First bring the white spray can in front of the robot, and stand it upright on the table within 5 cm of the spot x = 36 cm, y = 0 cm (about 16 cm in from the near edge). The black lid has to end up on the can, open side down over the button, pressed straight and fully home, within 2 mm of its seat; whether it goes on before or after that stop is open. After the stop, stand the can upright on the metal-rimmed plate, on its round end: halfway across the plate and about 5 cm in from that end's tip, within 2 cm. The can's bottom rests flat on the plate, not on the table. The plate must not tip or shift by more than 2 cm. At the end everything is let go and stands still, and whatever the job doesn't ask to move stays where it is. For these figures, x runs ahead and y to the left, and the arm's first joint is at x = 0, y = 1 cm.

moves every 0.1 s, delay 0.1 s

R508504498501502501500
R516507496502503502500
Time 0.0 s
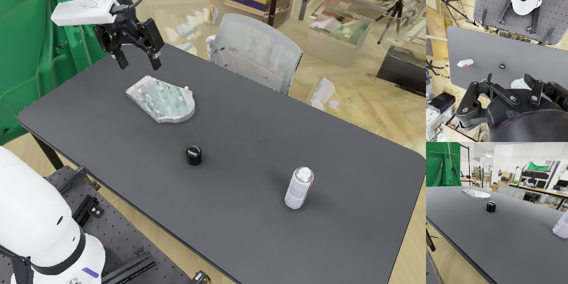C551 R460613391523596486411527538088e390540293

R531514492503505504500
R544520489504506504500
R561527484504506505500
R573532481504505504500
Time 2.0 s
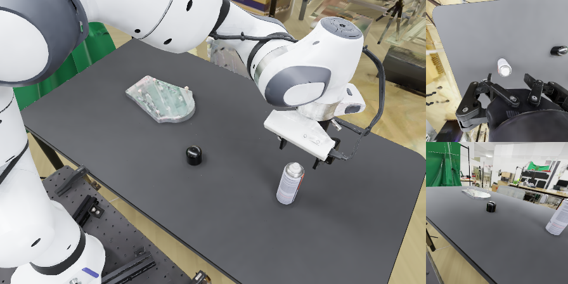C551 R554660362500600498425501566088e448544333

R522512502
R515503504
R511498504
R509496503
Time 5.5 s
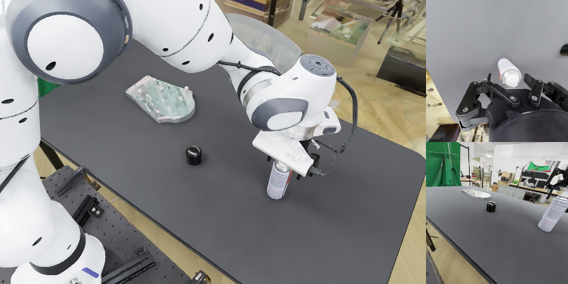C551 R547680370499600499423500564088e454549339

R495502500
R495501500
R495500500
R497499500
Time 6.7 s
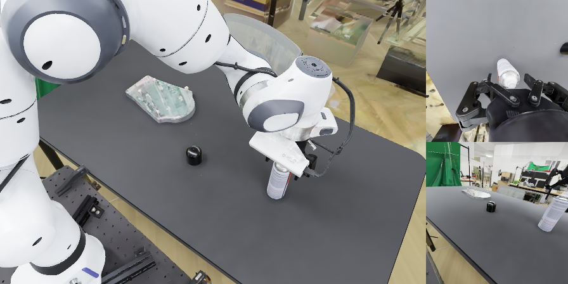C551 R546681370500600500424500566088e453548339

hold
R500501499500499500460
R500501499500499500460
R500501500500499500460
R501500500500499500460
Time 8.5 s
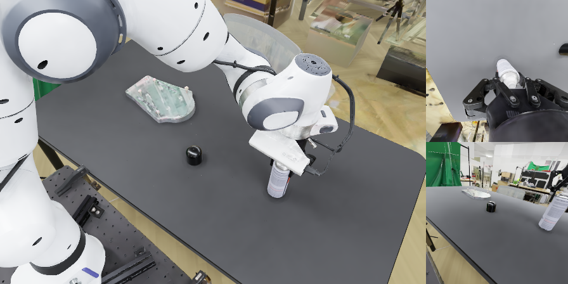C551 R545678370500600500423500564054e451547338

R456479505
R450486504499503501490
R445490504499503501490
R454493503500504500490
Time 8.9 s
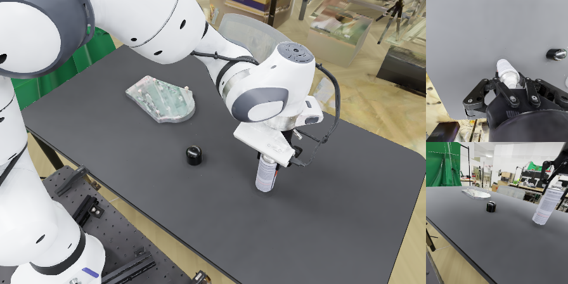C551 R532674373499600500422499563054e443542334

R455493504500504499490
R455494505500504498490
R451495506500503498490
R460495505501503498490
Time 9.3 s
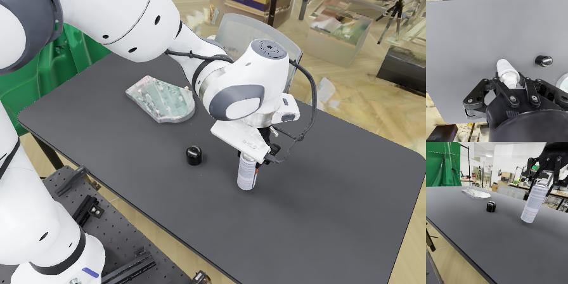C551 R521674374498600499422499563054e437539331

R458494505501503498490
R457494505501503498490
R453494506500504498490
R460494505501504498490
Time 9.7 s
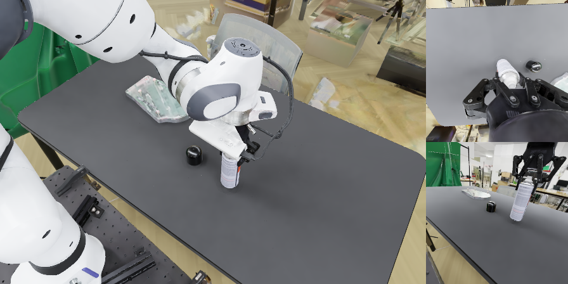C551 R509674376498600499422499563054e431536327

R459494506501503498490
R458494505501503498490
R453495506501503498490
R462495505501503498490
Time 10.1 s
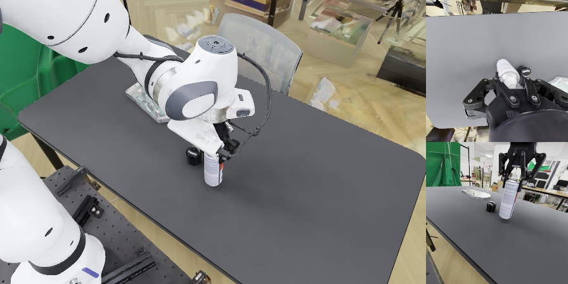C551 R496674378498600499422499563054e424535323

R460496506501504498490
R459497506501504498490
R458498506501504498490
R463498505501503498490
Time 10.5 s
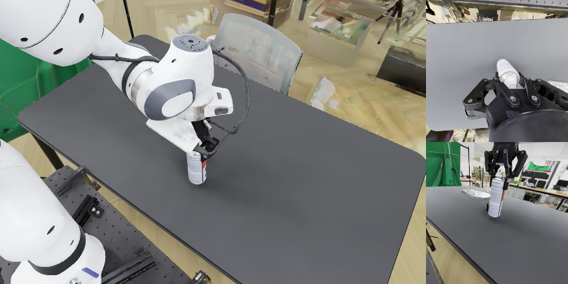C551 R484675380498600499422499563054e418534319

R470502504501503498490
R477504504501503498490
R482507504501504498490
R485507504501504499490
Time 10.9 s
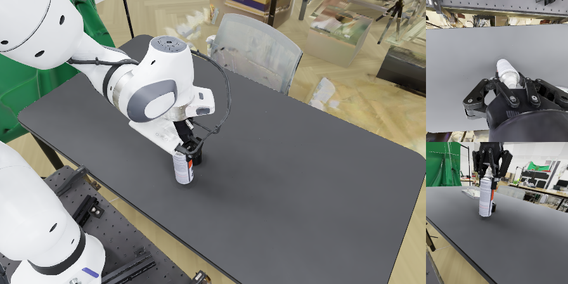C551 R476676380499600499422500563054e415534317

R487506504501504499490
R490504504501504499490
R493505505501504499490
R495506505501504499490
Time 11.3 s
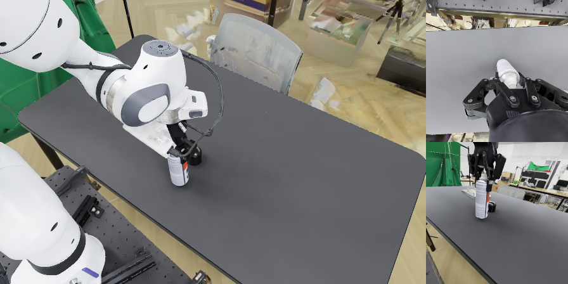C551 R473678380499600499422500563054e415534318

R496508505501504499490
R497509505501504500490
R497508505501503500490
R498505505501504500490
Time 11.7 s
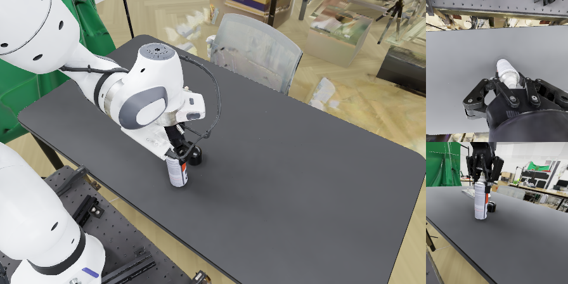C551 R472680380500600499422500563054e415534318

R499503505501504500490
R499502505501504500490
R499501505501504500490
R499501505501504500490
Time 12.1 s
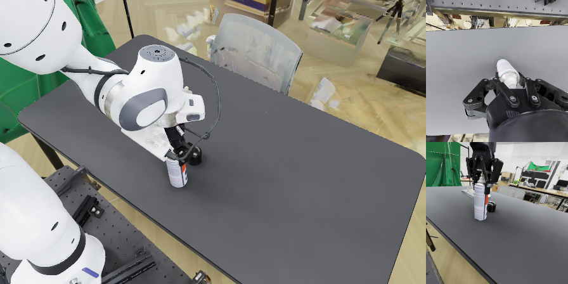C551 R472681380500600499422500563054e416534319

R499501505501503500490
R499501503
R499501502
hold
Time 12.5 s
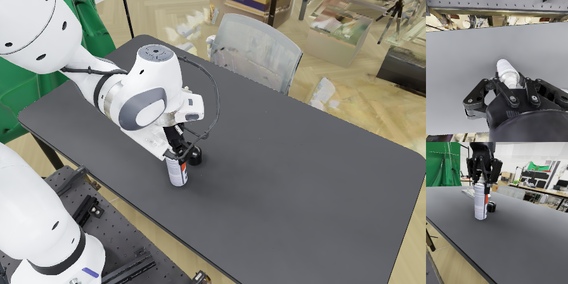C551 R471681382500600500424500565054e416534319

R500501500500500501534
R500501500500500500534
R500501500500500500534
R500501499499500500526
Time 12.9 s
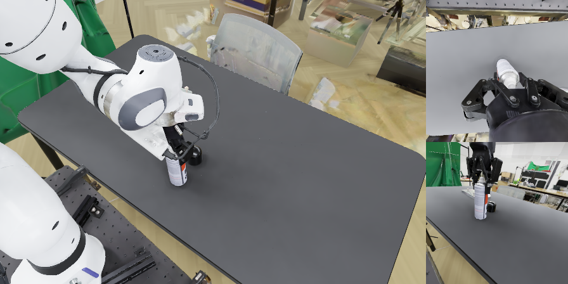C551 R471681382500600500424500565066e416534319

R500501499499500500517
R501500499499500500507
hold
hold
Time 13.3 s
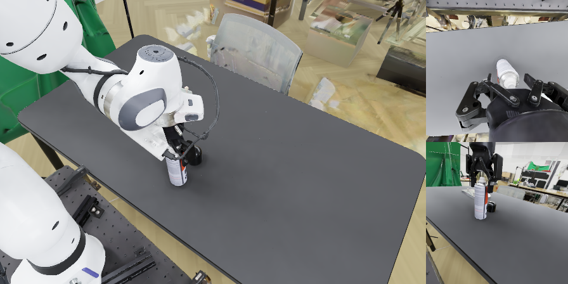C551 R471681382500600500425500566088e416534320

hold
hold
hold
hold
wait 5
